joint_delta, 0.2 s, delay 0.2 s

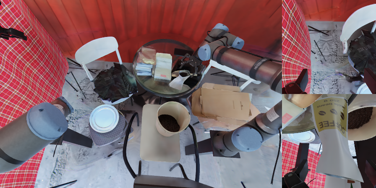R joints -61 -103 -104 -80 132 65, 396 -284 195, -52 48 -71, -68 -73 0, 88. L joints -44 -55 -110 -84 70 40, 379 633 429, 49 1 -87, 2 -100 0, 87. Camera -141 -25 946, 44 2 -90, 7 -100 1

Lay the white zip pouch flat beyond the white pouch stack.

R519500465552506525500
